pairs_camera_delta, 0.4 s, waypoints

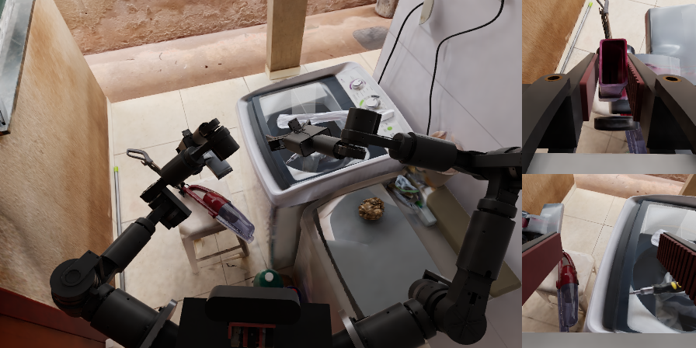R 58 -135 988, -39 -25 89, 85 -47 24, 82. L -280 -84 1153, -40 12 91, 80 -44 41, 22. Camera 1014, 0 -57 -82

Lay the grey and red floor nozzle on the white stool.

R: position x=-1 y=+2 z=+2 rotation rx=-0.5 ry=+0.3 rz=-0.1 grip=+1 | L: position x=-74 y=+114 z=+86 rotation rx=-0.6 ry=-5.4 rz=-4.9 grip=-22
